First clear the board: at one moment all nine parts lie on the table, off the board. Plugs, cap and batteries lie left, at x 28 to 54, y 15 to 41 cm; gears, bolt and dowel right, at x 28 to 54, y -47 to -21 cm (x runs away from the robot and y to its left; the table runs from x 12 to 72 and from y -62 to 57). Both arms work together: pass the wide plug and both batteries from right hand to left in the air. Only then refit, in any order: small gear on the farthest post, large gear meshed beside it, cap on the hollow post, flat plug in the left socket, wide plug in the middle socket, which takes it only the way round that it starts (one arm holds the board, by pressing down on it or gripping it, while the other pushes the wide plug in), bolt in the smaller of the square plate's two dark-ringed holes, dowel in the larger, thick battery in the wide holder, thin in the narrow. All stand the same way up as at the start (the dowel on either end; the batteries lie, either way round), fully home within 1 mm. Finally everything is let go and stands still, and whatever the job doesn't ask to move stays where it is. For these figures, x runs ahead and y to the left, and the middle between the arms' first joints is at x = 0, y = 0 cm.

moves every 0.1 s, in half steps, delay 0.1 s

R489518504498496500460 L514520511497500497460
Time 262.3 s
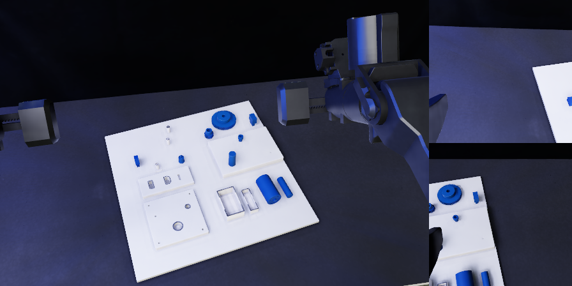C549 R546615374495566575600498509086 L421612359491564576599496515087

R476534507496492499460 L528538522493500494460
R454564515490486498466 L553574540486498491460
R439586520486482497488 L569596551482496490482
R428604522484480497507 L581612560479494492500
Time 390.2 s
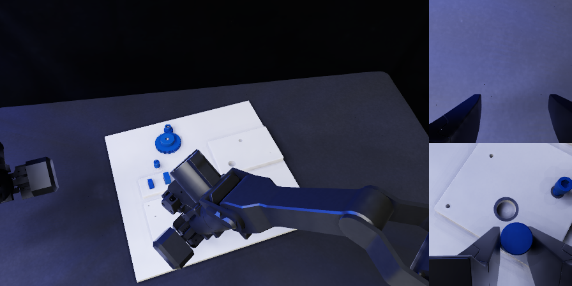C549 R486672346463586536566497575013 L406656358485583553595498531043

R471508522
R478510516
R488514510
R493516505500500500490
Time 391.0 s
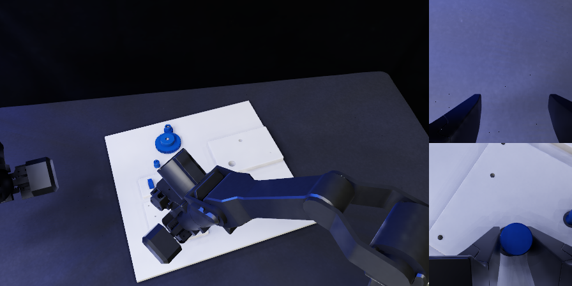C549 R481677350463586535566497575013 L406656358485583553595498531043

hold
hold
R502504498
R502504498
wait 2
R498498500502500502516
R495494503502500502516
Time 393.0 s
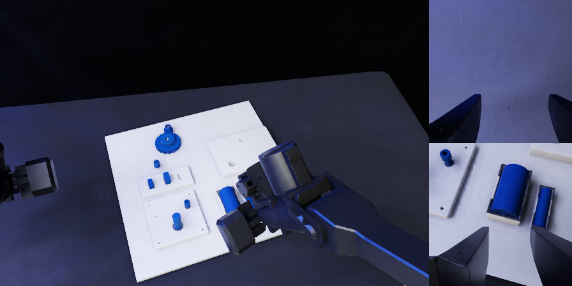C549 R522660349470577556587497550026 L406657358485583553595498531043

R528492502505510503500
R508494502
R498496502
R500496502
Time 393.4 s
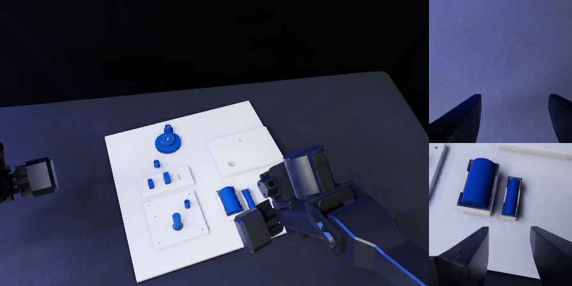C549 R525659348472576559589497546026 L406657358485583553595498531043

R500496502
R500496502
hold
hold
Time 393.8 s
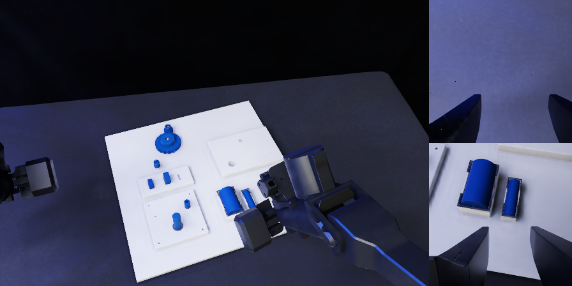C549 R525659349472576559589497546026 L406657358485583553595498531043

hold
hold
hold
hold
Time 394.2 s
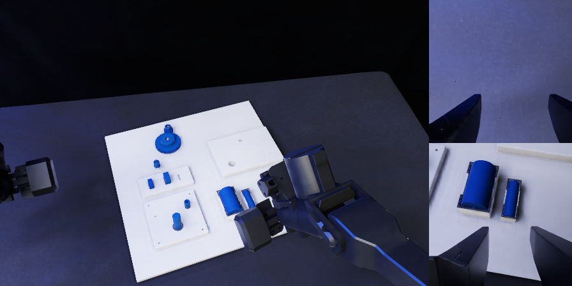C549 R525659349471575559589497546026 L406657358485583553595498531043

hold
hold
hold
hold
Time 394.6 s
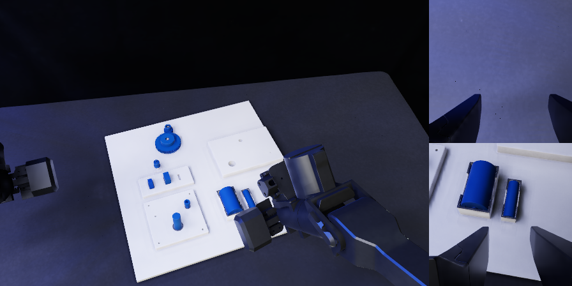C549 R525659349471575559589497546026 L406657358485583553595498531043

done
